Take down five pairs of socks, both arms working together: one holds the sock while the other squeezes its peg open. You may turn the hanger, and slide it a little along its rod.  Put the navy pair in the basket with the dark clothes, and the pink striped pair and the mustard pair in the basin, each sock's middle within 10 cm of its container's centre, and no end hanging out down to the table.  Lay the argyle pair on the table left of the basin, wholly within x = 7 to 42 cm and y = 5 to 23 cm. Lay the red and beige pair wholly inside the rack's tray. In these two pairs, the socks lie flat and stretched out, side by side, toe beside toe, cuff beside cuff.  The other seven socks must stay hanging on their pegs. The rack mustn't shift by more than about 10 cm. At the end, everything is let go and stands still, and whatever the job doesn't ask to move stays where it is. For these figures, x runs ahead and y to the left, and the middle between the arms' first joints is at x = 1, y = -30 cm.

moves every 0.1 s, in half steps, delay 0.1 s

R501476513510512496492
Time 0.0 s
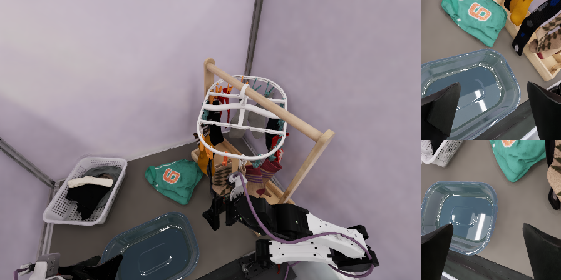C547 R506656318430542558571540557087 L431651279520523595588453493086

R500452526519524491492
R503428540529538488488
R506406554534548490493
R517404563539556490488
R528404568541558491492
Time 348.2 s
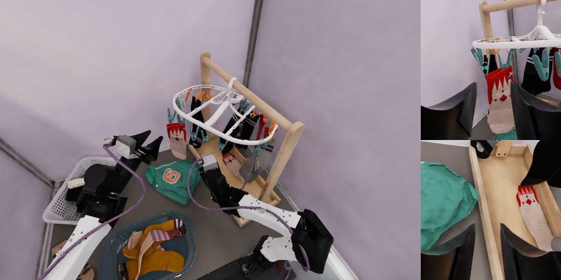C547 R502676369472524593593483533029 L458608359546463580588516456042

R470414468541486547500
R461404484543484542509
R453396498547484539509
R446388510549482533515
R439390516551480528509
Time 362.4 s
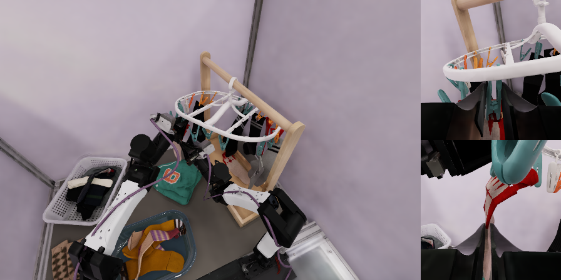C547 R474637376437451561571498571004 L480613384554467577584519449017

R502496501
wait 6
R503504499 L496496498
R503510497 L493490497
R503516497 L491484496
R504522495 L487480495
R515550489497510497497 L487480495
R526574480493520495497 L487480495
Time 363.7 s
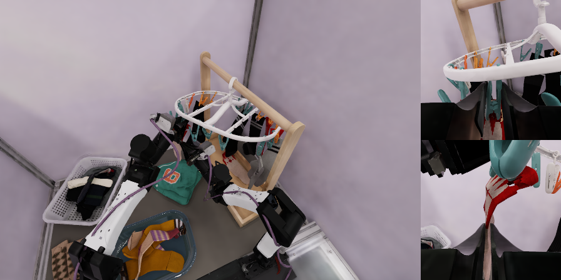C547 R475638376439450561571498570004 L480612384554467577584519450017

R533584479492526492497 L489480495
R541580480489532489497 L489482495
R554568490488536486497 L489484495
R549550497489532489497 L491488496
R558544500486532486497 L495494496
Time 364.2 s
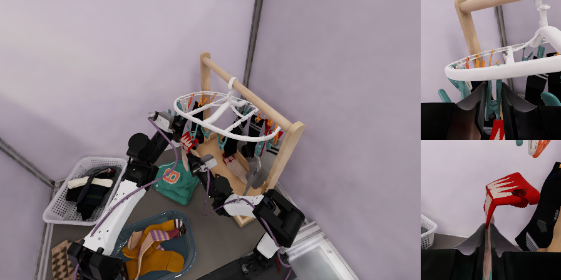C547 R482655374449460576583499556004 L479610384553466578585519450017

R564542503485534485497
R552540500485526485497 L502498496
R554556501481528479497 L502496494
R555572503474528474497 L502494494
R543566501478522476497 L502494494
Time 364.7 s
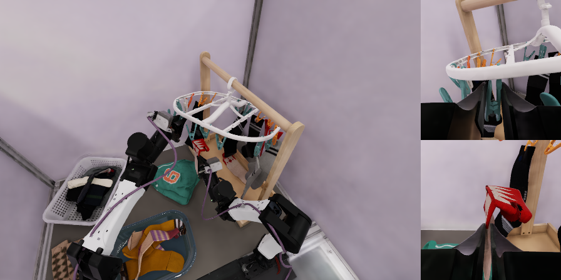C547 R493659375463468587592500539004 L478611384553467578585519450017

R549568501474526474497 L502494494
R557572504472528473497 L502494494
R548566500475522477497 L502494494
R557564504477526473497 L502494494
R563562509476532470497 L502494496
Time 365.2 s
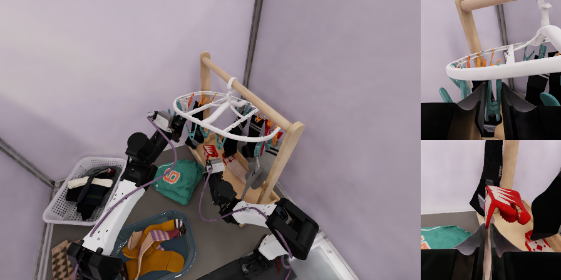C547 R501667376476481595597496524004 L478611384553467578585519450017

R578562515474538468497 L502494496
R590556518476542464497 L502496496
R595550522476544464497 L502494496
R591550521475546461497 L501496498
R571548523473542461497 L501496498
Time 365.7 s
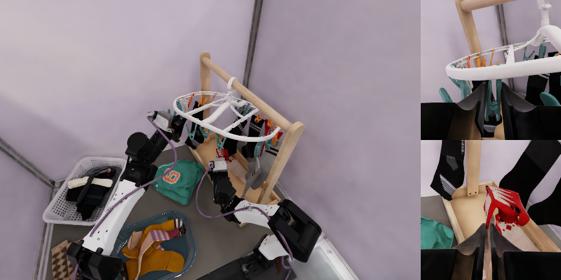C547 R516675379499495600599483501004 L478611384553467578585519450017

R552546526473540461497 L501496498
R524556532470534457497 L501496498
R507566531466532456497 L501496498
R496568531462526456497 L501496498
R492564529459522457497
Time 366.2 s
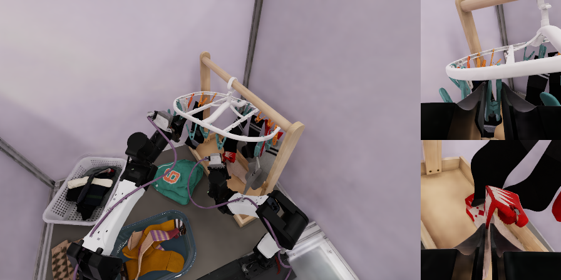C547 R519685386521508597591462484004 L478610384553467578585519450017

R492560529454514459497
R493562527450510460497
R492568525444506462497
R497574523443506461497
R502578520441504460497
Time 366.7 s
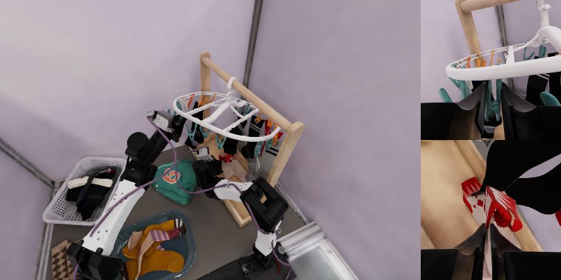C547 R514691393529523593582443489004 L478610384553467578585519450017

R502580516440502462497
R501580513439502464497
R500580511438500466497
R501580507438500466497
R506580502437500465497
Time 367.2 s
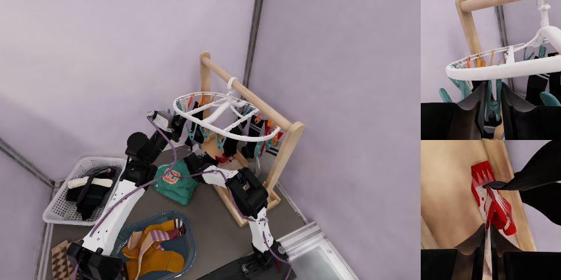C547 R510705402539544581568427507004 L478610384553467578585519450017

R508576501437500465497
R508574501437502465497
R515552489451502473497
R522532479463502480497
R528514468473500487514
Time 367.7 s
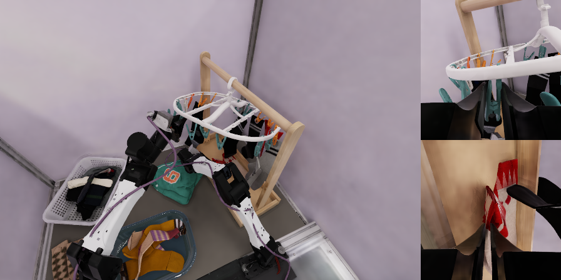C547 R507715407546555569557421525004 L478610384553467578585519450017

R523512471479500489513
R519512475482500492511
R518512477482500492500
R516510478483500493500
R512510481485498494500
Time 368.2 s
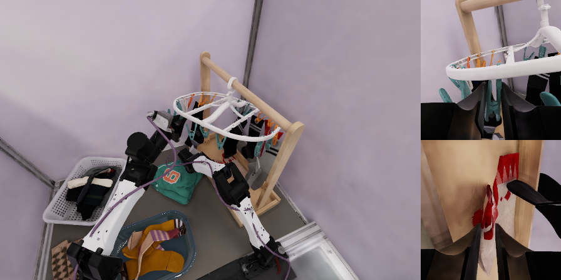C547 R509716405548557567556422528016 L478610384553467578585519450017

R509508484488498493500
R507506488492498494500
R504504491493498495500
R492490482491498507500
R483476473486500518500
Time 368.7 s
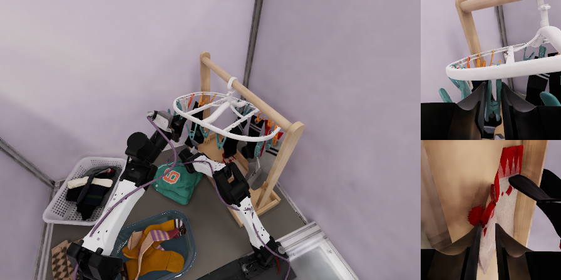C547 R511716404549560564554422532016 L478610384553467578585519450017

R473462465486500522500
R468448463490500524500
R462434467500502522500
R456424475508500518500
R457422484515502515500
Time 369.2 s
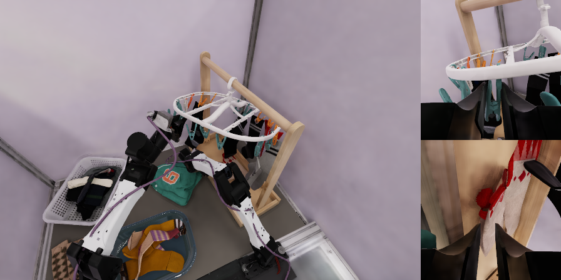C547 R509715396546571554558430543016 L478610384553467578585519450017

R468432493518502514500
R475436498519504512500
R479438504519504512500
R476436505519504512500
R474436504521502513500
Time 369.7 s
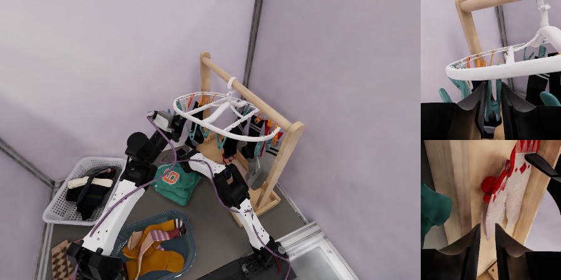C547 R506712393545572553558431543016 L478610384553467578585519450017

R472440504521502513500
R473442502519502512500
R476442505521502513500
R478444510521502513500
R481450514521502513500
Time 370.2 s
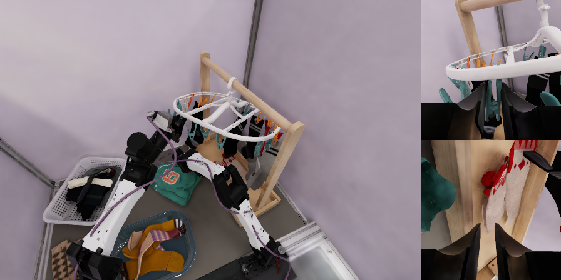C547 R504709391545572553558431543016 L478610384553467578585519450017

R483450515521502513500
R482452516521502513500
R482450516521502513500
R483454515519502512500
R488464514516502509500
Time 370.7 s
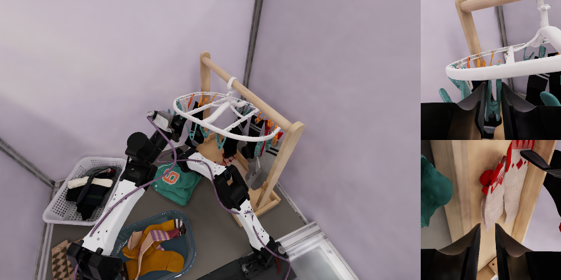C547 R503705391543571555561432541016 L478610384553467578585519450017

R493482512511502505500
R499498508507502499500
R502506505
R503508503
R502510501
